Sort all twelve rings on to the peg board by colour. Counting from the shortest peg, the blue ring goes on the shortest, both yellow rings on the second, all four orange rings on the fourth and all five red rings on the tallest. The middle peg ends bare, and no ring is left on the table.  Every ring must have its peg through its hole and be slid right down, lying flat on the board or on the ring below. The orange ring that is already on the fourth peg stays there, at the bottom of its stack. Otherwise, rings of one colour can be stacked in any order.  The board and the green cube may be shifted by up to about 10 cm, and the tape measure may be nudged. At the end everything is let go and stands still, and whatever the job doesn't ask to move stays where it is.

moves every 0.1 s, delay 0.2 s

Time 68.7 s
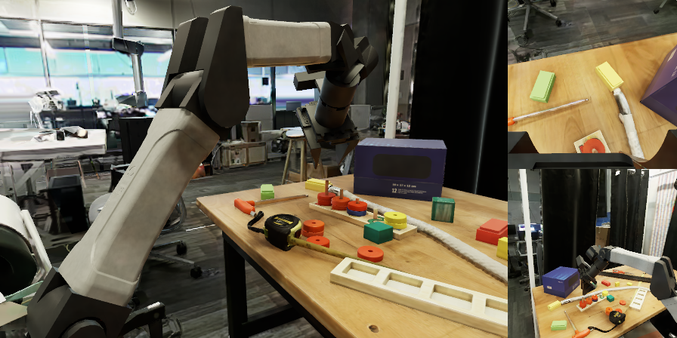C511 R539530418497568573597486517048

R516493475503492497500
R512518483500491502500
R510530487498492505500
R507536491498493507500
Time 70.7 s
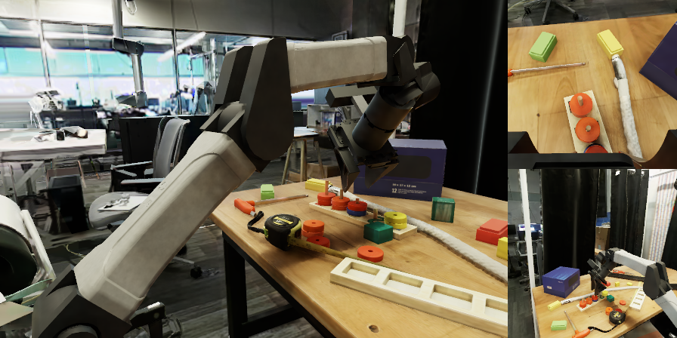C511 R549544405483570570595494530048

R498501496
R497501497
R496502498
R496501499
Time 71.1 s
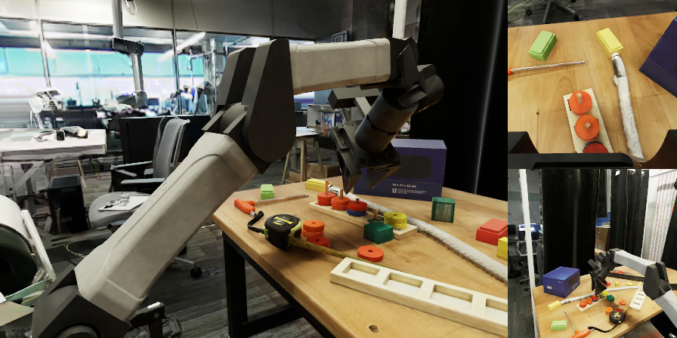C511 R549544404482569570595495529048

R498498499
R499496500
R499495500
R499495500
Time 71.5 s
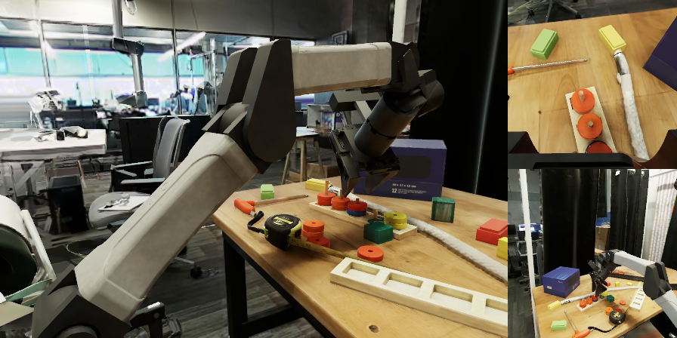C511 R549546404481569570596497529048

R500495500
R500495500
R502501500500500500500
R504505500499500501500
R505509500
R509510502500500500500
R508516502
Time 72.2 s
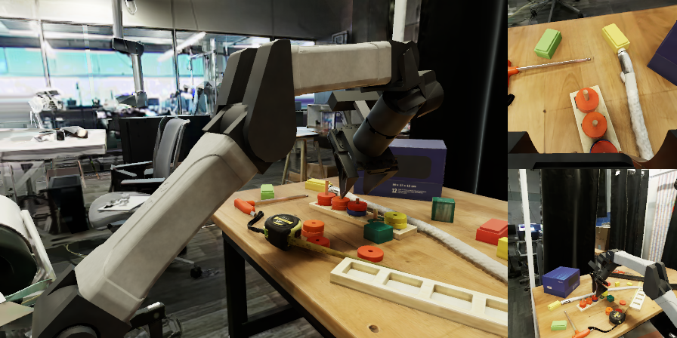C511 R547545403479570569595499530048

R508519502499501502500
R507521501498501503500
R506524501498501504500
R507525502498501503500
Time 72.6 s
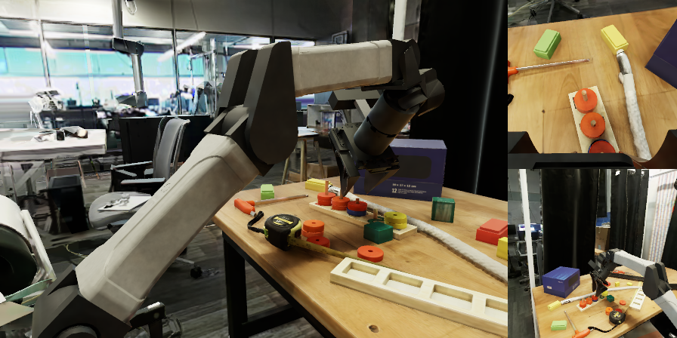C511 R548545403480570569595499530048

R506519501
R505516501
R504516501498500503500
R504516500498500503500
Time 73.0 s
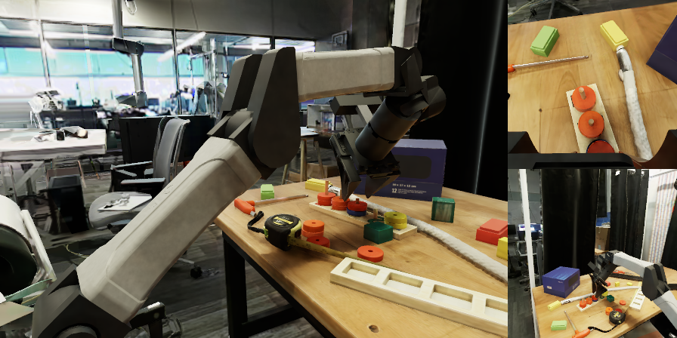C511 R549548404479570569595499530048

R506515501
R507513502
R506509502
R504504501
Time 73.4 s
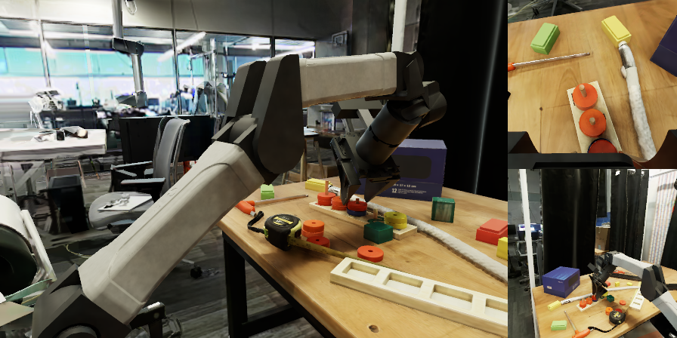C511 R549551403477570567595503530048

R502501501
hold
hold
hold
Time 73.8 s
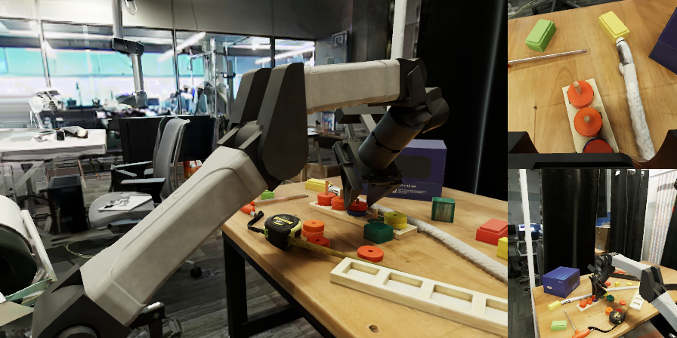C511 R550551404477570567595502530048

hold
hold
hold
hold
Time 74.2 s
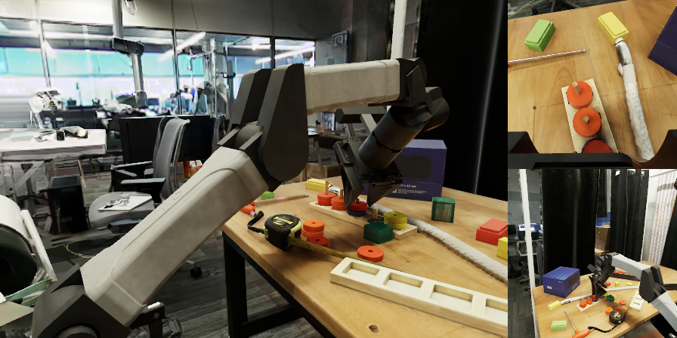C511 R550552404477570567595502530048

hold
R499500500500500500470
R499500499500500500470
R499500499500500500483
R499500499500501500487
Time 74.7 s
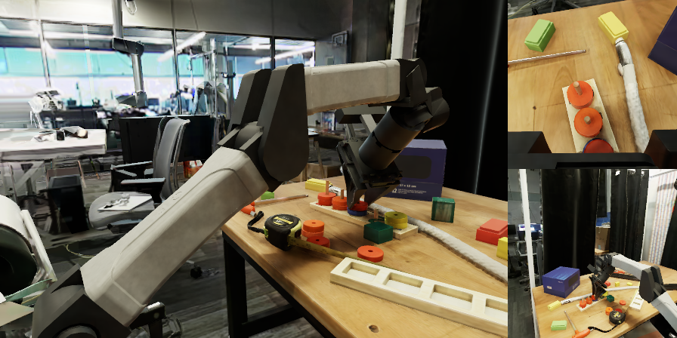C511 R550552404477570568595502530033

R498494499501501499487
R498488498500501498487
R497479497501501497490
R497469497502501495490
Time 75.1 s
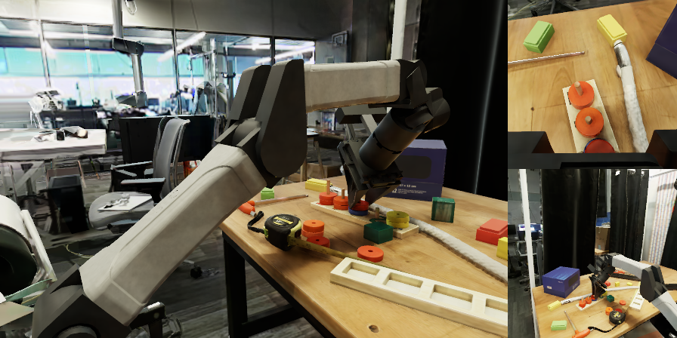C511 R550552404478569569595501530033

R496460496503501493490
R496452496504501491490
R495454496504501492490
R495462497503501493490
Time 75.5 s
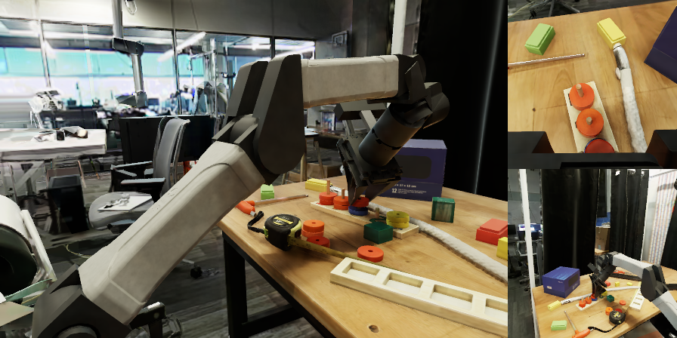C511 R550547404480569570595497530033

R496471497502501495490
R496477497501501496490
R490478507502498494490
R483475518502496491490
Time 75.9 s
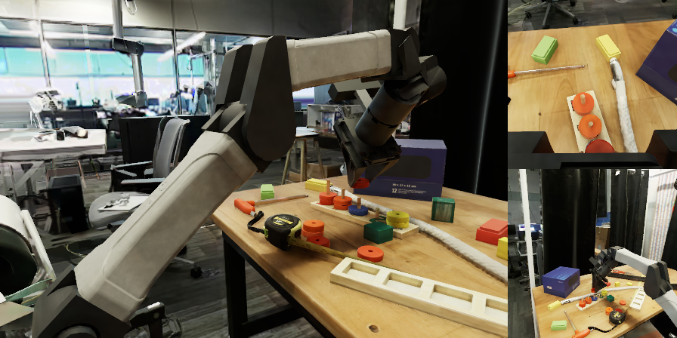C511 R550541404483568572595492530033

R478478525502494490490
R471482530502493491490
R472487527501493493490
R477489520500496495490
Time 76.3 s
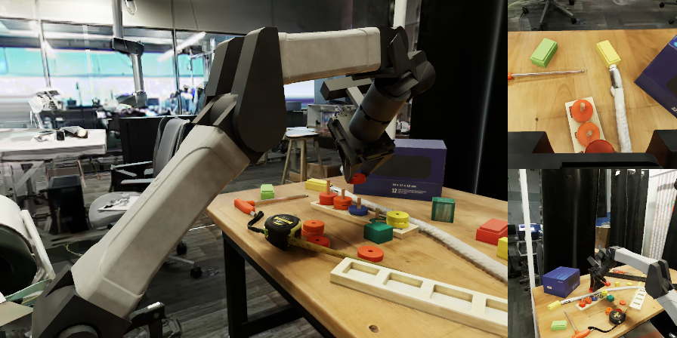C511 R547539410485567573593484534033

R484489514501498495490
R488487508501499496490
R488486505500499497490
R489486506501499497490
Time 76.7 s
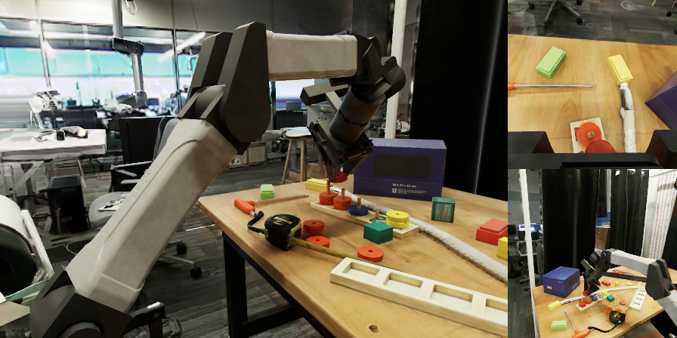C511 R542541416483568571590481539033

R488488507501499497490
R487489507
R487489507
R487491507500499498490
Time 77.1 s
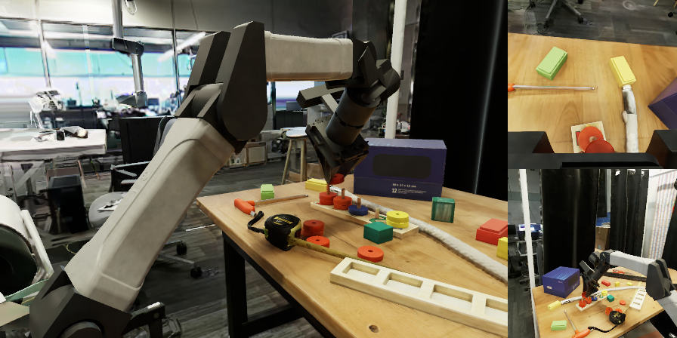C511 R541542418483568571589480540033

R488492506
R489491504
R491491503
R491491502
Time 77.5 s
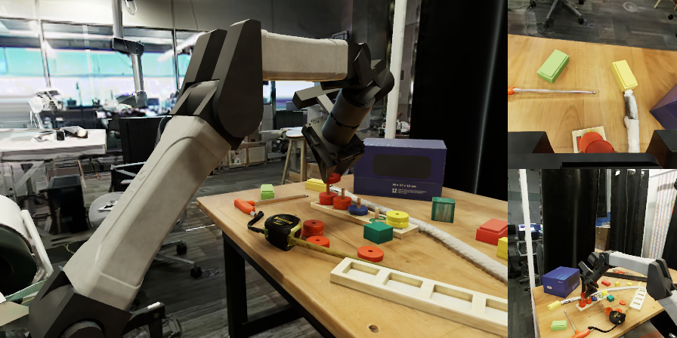C511 R540542419483568572589479541033

R491491502
R491491502
R493491502
R497491501
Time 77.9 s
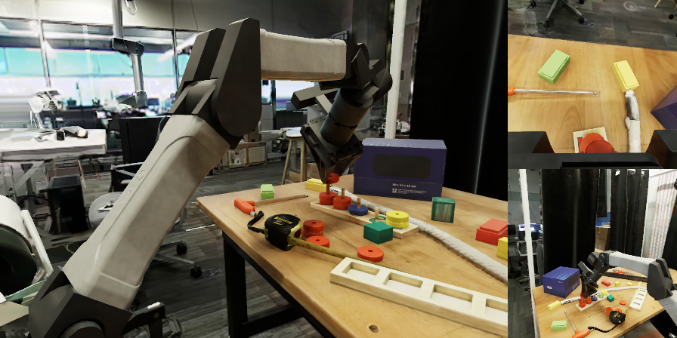C511 R539542419483568571589480541033

R500492499
R501494499
R501497499
hold
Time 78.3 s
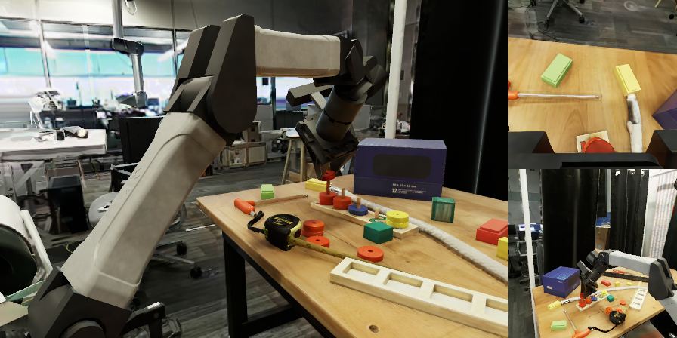C511 R537540420484568571589479541033

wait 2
R501500501
R501501502501499501490
R502503502
R501505502
R501507503500499502490
R500509503
R501511503
R501513502499499503490
R501513502499499503490
R501513503499499503490
R501513503499499503490
R501512503499499503490
R501513503499499503490
R502512503
R502511503
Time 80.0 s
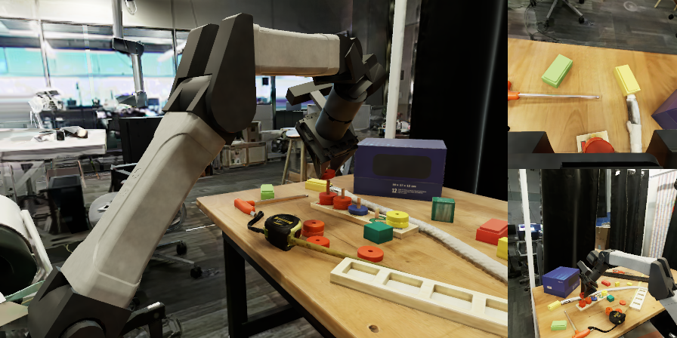C511 R537540420483569571589479541033

R501510502
R500505502
R501502501
R501502500
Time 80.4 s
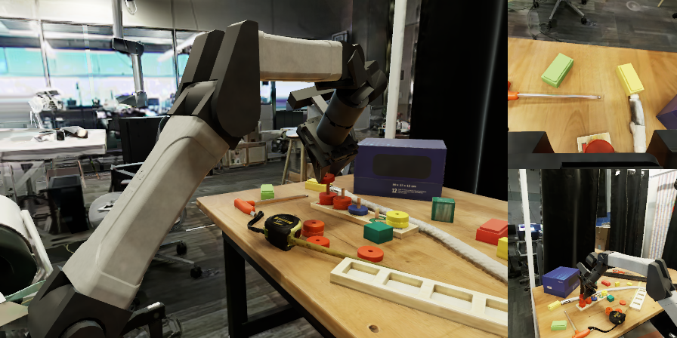C511 R537542421481568571589481542033

R501502500
R500502500
R500502500
R500502500
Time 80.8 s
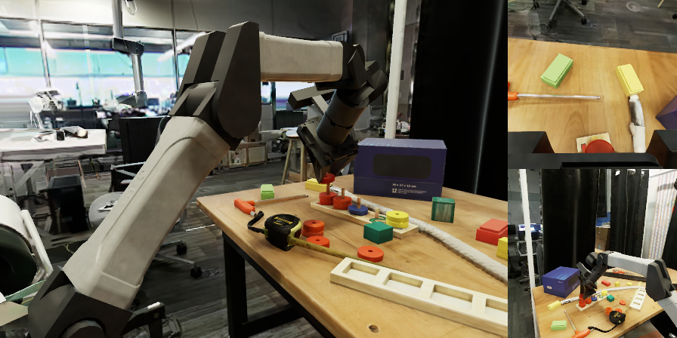C511 R538542421482568571589480542033

R500502499
R500502499
R500502499
R500502500
R500501500
R501499500500501499490
R502499500
R503500500
R503500500500501499490
R503500501
R503501501
R503501501
R503503501
R502504500
R502503499
R500503498
R500503499
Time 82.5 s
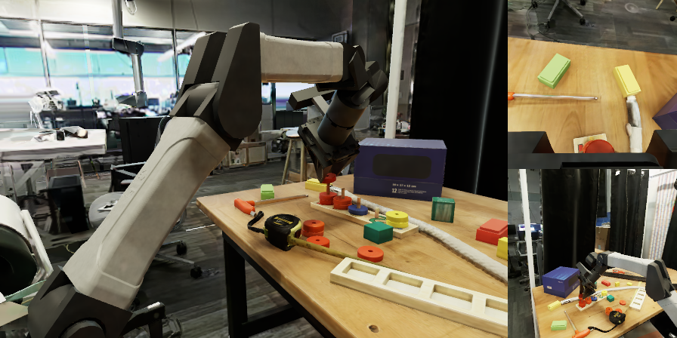C511 R538542422482568571588479542033

R500503499
R500503498
R500502498
hold
R500498500
hold
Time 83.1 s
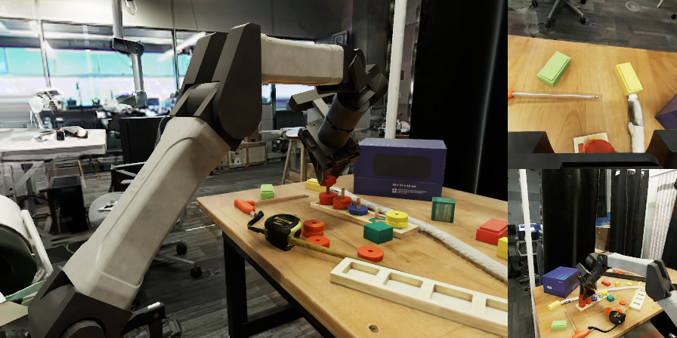C511 R538543421482568571589480542033

R500498499
R500498499
R500498499
R500498499
R500500500
R500503500499500501490
R500504500499503503490
R501504500498506505490
R501505501497510509490
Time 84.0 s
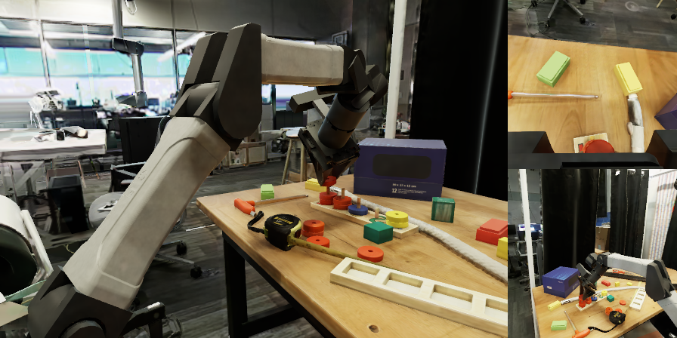C511 R538544421482568571589480541033

R501506501497513511490
R502506502497515512490
R502506502497516512490
R502509502497511510490
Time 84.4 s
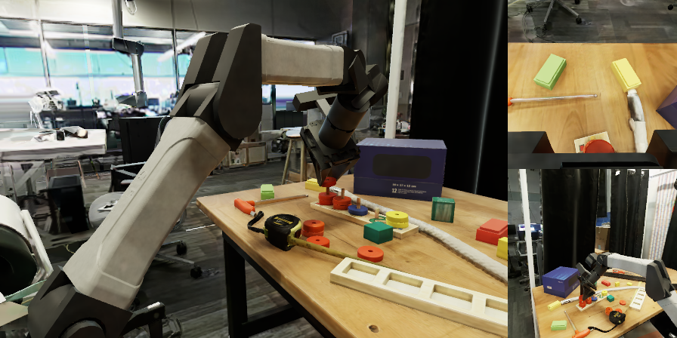C511 R538544421485569571594488532033

R501512502498507507490
R501514502498503505490
R500512502499501504490
R500512502499500504490
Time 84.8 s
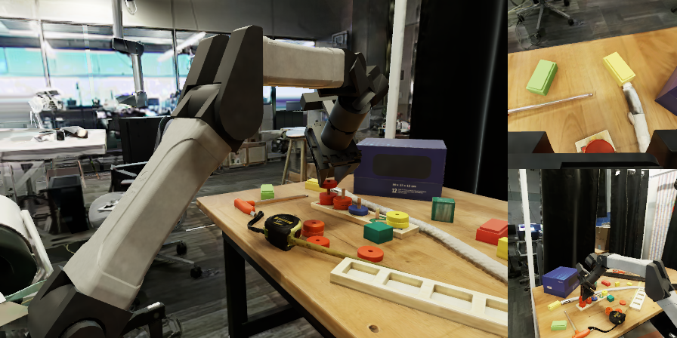C511 R539545421487569571597495523033

R499512502499500503490
R499509503
R499507502
R500506502
